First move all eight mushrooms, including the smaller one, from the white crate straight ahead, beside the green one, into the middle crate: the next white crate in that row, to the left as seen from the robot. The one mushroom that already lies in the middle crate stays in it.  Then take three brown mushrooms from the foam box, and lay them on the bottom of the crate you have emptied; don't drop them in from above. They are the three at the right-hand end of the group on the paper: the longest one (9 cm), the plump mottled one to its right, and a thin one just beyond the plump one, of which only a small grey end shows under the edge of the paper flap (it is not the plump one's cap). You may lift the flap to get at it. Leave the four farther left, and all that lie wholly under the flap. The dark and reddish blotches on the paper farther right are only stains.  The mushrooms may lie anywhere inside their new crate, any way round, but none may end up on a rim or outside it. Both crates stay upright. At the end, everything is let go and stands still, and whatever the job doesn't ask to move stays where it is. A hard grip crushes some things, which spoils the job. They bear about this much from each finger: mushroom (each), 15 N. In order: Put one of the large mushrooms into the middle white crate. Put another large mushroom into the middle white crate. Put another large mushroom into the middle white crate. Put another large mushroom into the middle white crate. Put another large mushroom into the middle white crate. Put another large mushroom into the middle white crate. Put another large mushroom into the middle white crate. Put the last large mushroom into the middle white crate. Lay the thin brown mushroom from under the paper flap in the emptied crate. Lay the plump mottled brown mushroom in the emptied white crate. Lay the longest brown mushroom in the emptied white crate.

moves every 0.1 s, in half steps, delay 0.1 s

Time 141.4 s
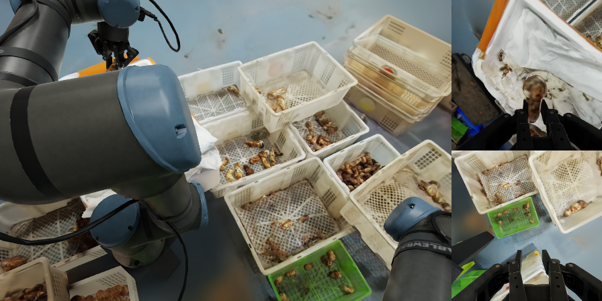C559 R615672273500600500600500509040 L416638407469595495591528468025

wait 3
L509506506
L526522524502500499500
L558548548502502496500
L595576573504502495500
L633606585501502494500
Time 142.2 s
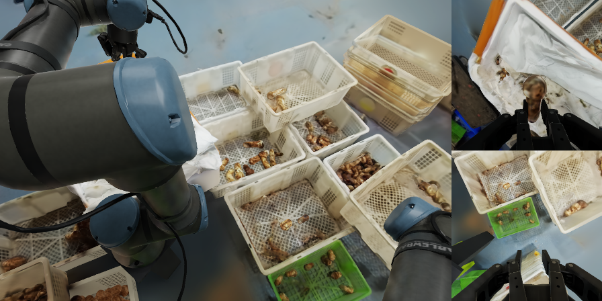C559 R615672273500600500600500509040 L422644412470595496591527468025

L670632587503500493500
L707660576502502492500
L740684553503502493500
L661624524
